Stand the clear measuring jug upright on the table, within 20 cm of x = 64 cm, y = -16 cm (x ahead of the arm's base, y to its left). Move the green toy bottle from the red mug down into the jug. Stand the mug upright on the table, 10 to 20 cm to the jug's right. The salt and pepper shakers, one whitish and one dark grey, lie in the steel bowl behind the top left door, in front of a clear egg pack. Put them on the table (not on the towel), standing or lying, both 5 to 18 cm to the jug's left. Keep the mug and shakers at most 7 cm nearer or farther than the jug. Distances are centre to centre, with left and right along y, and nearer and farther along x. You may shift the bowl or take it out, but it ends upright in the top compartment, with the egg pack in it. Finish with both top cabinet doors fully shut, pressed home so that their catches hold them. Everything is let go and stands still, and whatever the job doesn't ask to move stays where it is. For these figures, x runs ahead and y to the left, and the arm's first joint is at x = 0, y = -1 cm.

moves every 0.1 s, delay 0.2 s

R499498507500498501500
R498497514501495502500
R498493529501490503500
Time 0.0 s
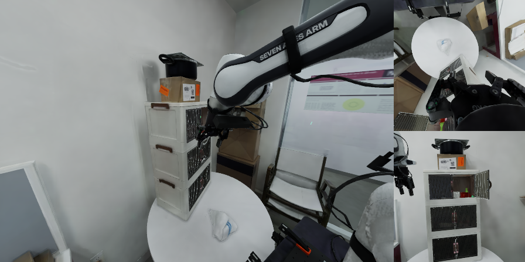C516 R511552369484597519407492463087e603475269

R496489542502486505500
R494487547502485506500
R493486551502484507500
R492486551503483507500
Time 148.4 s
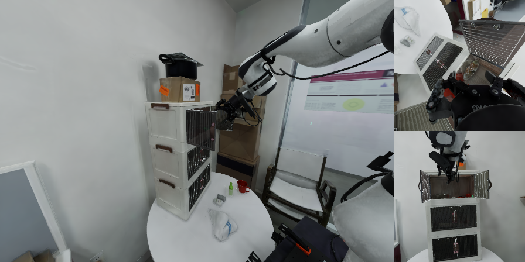C516 R528529420430570511431436468087e593473295

R519493457515487498500
R515495464512489499500
R513495461514488499500
R511494459516487498500
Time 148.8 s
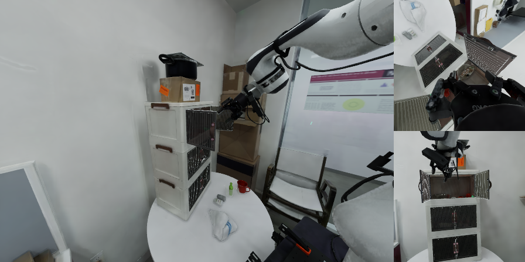C516 R532526410430570512434443450087e594473283

R508495456518484498500
R504494454519483497500
R499494456520483497500
R495495459521483497500
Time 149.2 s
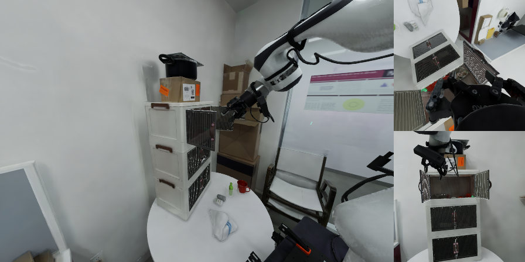C516 R534525399430570513442454433087e594474272

R491497466521483497500
R488498473522484497500
R483499484522484497500
R479499492523485497500
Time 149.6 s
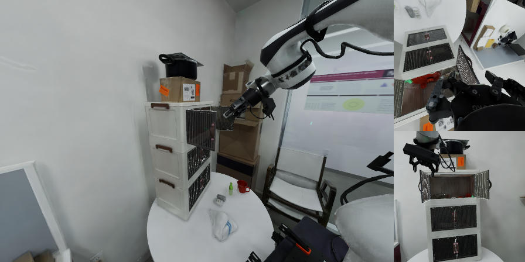C516 R531523387429569514455471416087e596478260

R474499506521487497500
R470500517519488497500
R469500530513492498500
R468501541508496498500
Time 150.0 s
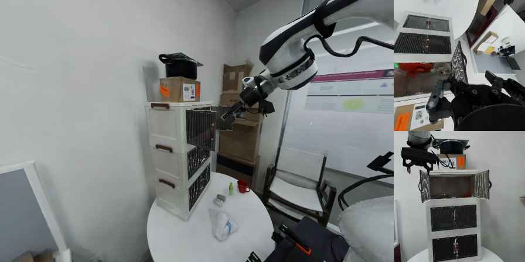C516 R525522383428568517469491405087e598479256

R470499545504498499500
R484497551502500500500
R498496555
R507495553500501500500
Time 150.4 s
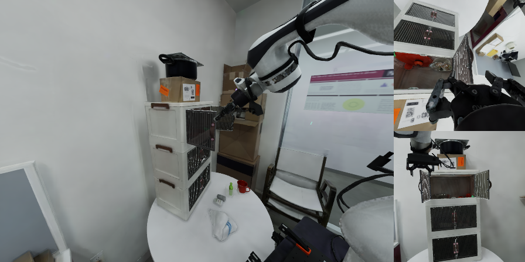C516 R518523390429567520473500404087e597477262

R515495555500503500500
R520496556500504500500
R523496557501504499500
R520497560501504498500
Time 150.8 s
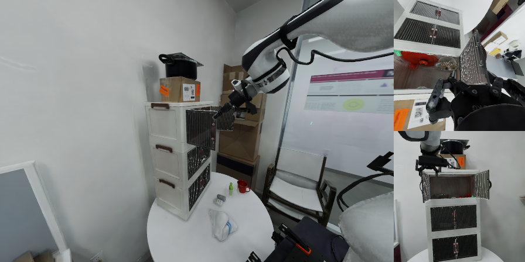C516 R520523401428566521471499404087e595474273

R517498562501504498500
R514499563501504498500
R508500565501505498500
R504500566500505497500
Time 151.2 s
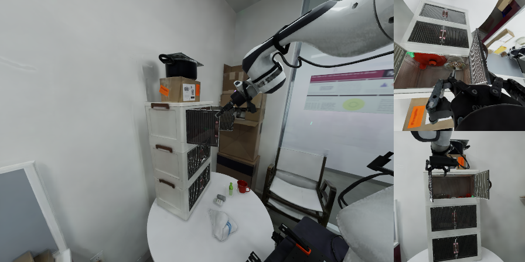C516 R525522414429566525466499406087e594473282

R500500567500506497500
R494499566500506497500
R488499566500507498500
R483500565499507498500
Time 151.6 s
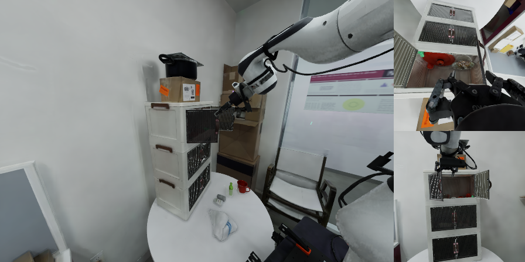C516 R527522429430566528462500407087e593473294

R476500562499507498500
R472500558499507498500
R471499553500506499500
R475499544500505499500
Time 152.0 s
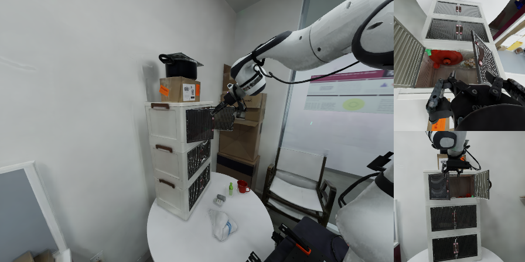C516 R523523443433567532457500410087e591475306

R478499538500505499500
R481499533500505499500
R483498530500505499500
R484499526500504499500
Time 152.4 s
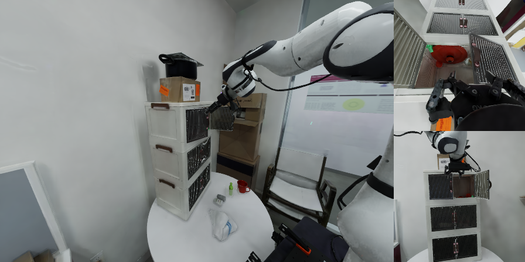C516 R516523452434567534454499411087e588478315

R486499524500503499500
R490499521500503499500
R491500520500503499500
R491500519501503499500
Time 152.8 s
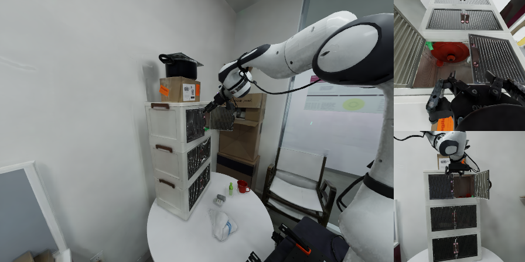C516 R511522456434567535452499412087e587479319

R489500519501503499500
R488500519501503499500
R490500518500503499500
R492500516
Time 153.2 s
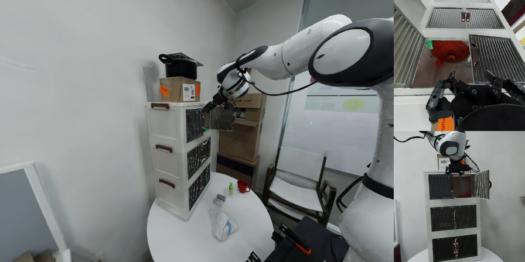C516 R510522457435567536451499413087e586480321

R495500515
R497500514
R498500513
R498501511
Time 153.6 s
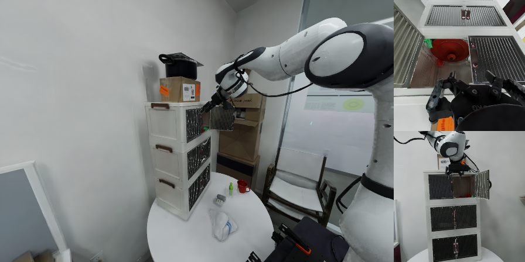C516 R508522458435567536451499413087e586481322

R498501507
R497500505
R497500504
R496500503
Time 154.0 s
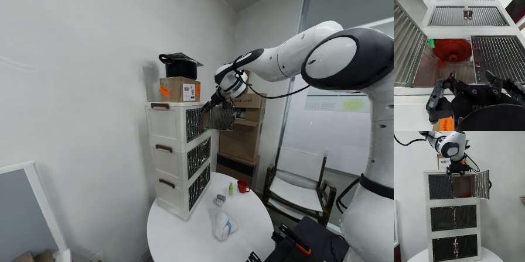C516 R509522461437568537450500414087e585482324

R496500503
R496500503
R496500503
R496500503
R496500503
R496500503
R496500503
R503500500
R511500497
R525500493500501501500
R539501489499502501500
R549501484498503500500
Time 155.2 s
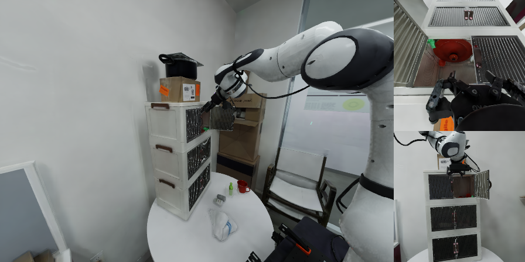C516 R509523461437568538449500414087e586481324

R556502480497502500500
R558502476497502499500
R558503474496501499500
R546503475497500500500
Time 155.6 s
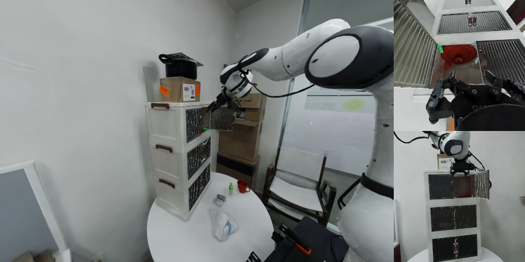C516 R521523463439568540445499417087e588481322

R545503477497499500500
R546504481498499500500
R550504483498499500500
R543503483
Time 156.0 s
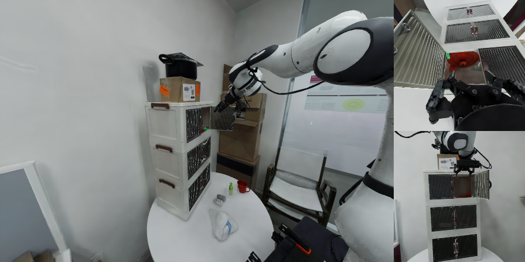C516 R534523462441570540442498419087e591479319

R543502486498499501500
R543501488
R547501490
R539499490500497502500
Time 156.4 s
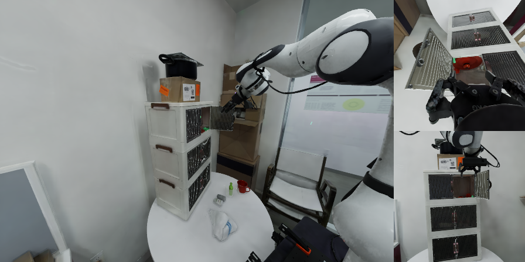C516 R547524463443572541440497420087e593479318

R539497495500497502500
R539496500500497502500
R542496505501497503500
R535497505501497503500
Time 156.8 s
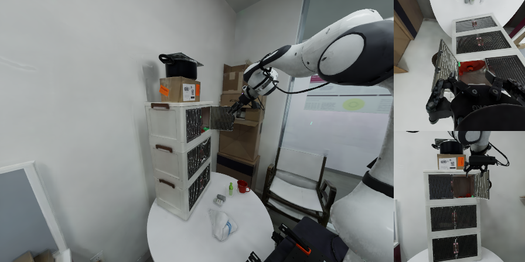C516 R560525464444572541439497421087e595479319

R534497510501496503500
R533496515502496503500
R535495520503495503500
R529495516502495503500
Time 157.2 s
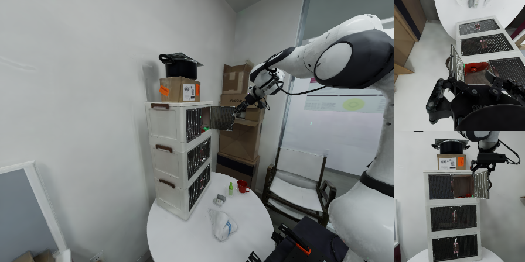C516 R571525468445572542438498422087e598480322

R514493523503495504500
R498490530505495504500
R490488529505494504500
R475490520504495503500
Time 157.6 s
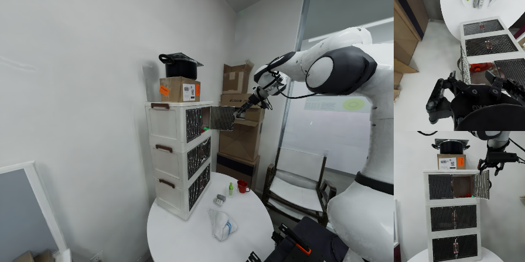C516 R579525475444571543438499421087e600484329

R463492510503495503500
R458492503502496503500
R459492488501497503500
R465492475501498502500
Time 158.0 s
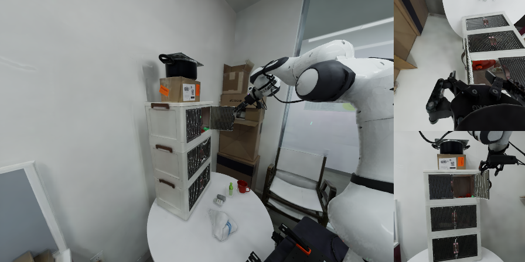C516 R572525482442569543441500419087e599488336

R475494470
R480495457500499501500
R482496447500498501500
R481497439
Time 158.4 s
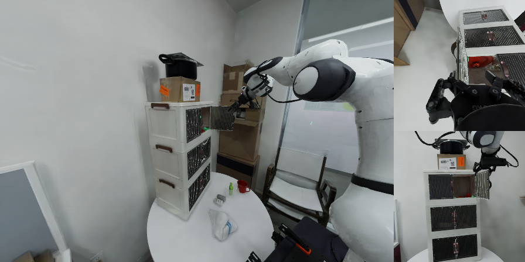C516 R561523481440568542443501418087e596487334

R486498448
R483499448500497501500
R479501448501497502500
R473502447501496502500
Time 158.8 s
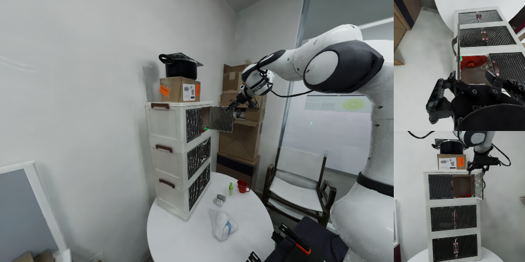C516 R554522471440568541444500417087e595482326

R480502456501497501500
R476502458501497501500
R473502460501497501500
R467502459501497501500
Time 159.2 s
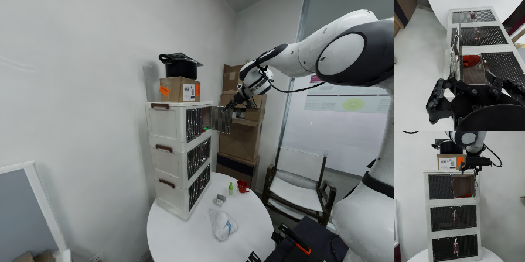C516 R546522463438568539446500416087e593479319

R475502465501497501500
R472501469
R469501473500498502500
R463501474500498502500
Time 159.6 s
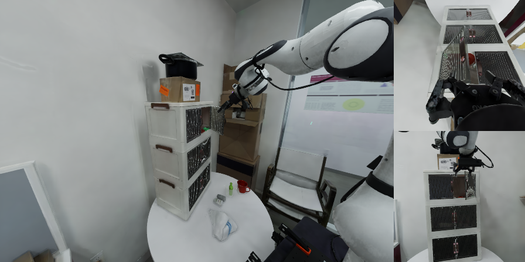C516 R536522456437568537449501414087e592477314

R473502477
R471502482500498501500
R470502488
R467502491500498500500
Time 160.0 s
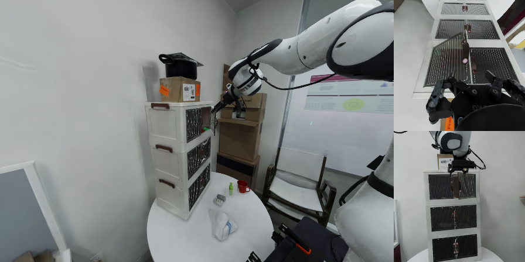C516 R525522453436567536451500413087e590477313

R472503494
R476503499500498500500
R481502503
R485501505500498500500
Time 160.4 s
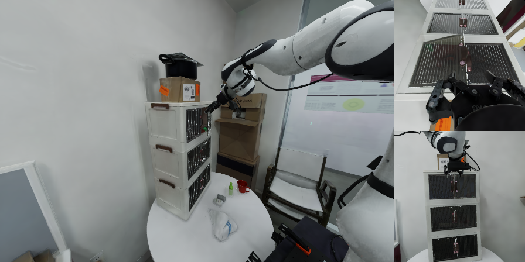C516 R514522451435567535453500412087e588477314

R487501505
R488500504
R491500502
R490499501
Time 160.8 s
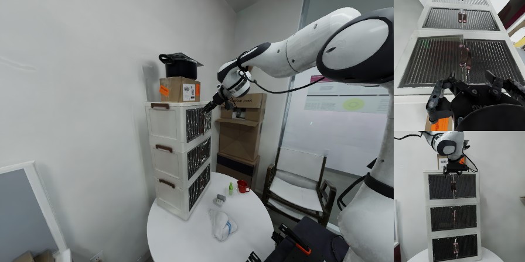C516 R509522453434567534454500411087e587479318

R489499501
R490500502500498499500
R492500502
R495500501
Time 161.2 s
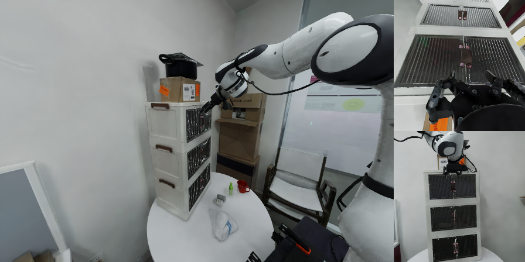C516 R506522454434567534454500411087e586480320

R495500500
R494500499
R494500498
R494500498
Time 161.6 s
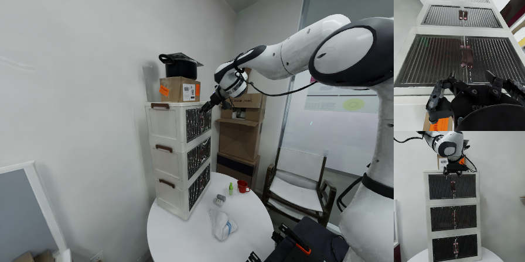C516 R506522455435568534454500411087e586480320

R494500498
R494500498
R494500498
R494500498
R494500498
R494500498
R494500498
R494500498
R498500496
R502500494
R514500487
R526500480
R539500473
R546500466
R547500462
R536500465
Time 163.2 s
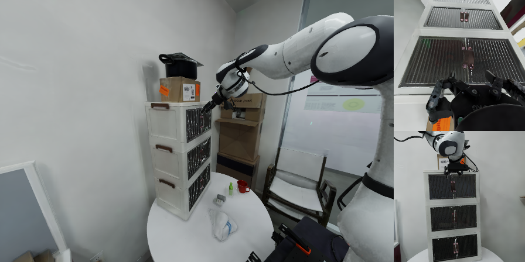C516 R510522455435567535453500412087e587479319

R530502465
R525503467
R524504469500497501500
R523504471500497501500
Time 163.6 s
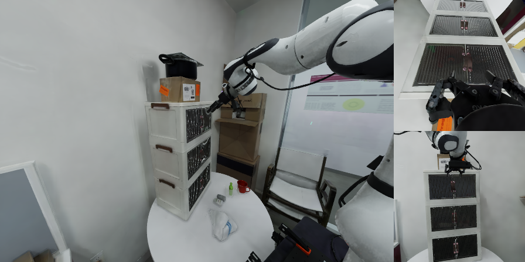C516 R519521450435568535453501412087e589477313

R522503473
R520503474
R519502475
R518502475
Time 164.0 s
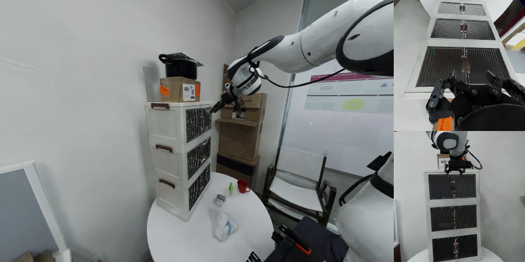C516 R523522448435568535453501412087e590476310

R518502475
R515502476
R512501478
R510501479500497501500
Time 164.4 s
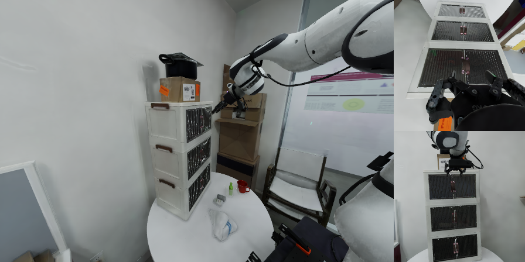C516 R526522446435568535453501411087e591475308

R509501480500497502500
R509502481500497502500
R509502481
R509502483
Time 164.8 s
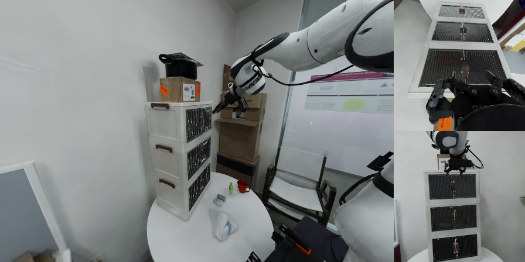C516 R526522445435568535454501411087e591475306

R506502487
R502502492
R500503497
R499502501
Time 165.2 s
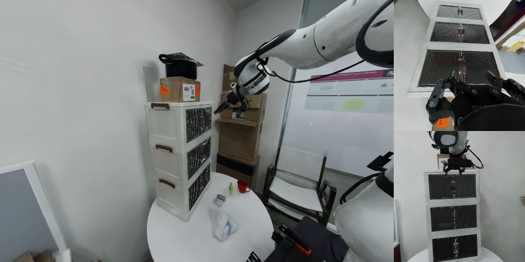C516 R529522441433567533456500410087e592474303

R498502503
R498500504
R498500504
R498500504
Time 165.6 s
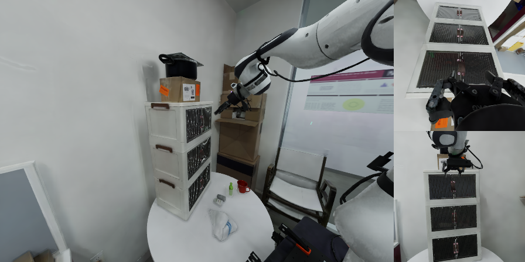C516 R529522440433567533456500410087e592474302

R498500504
R498500504
R498499504
R498499504
R498498504
R498498503
R499498502
R499499501
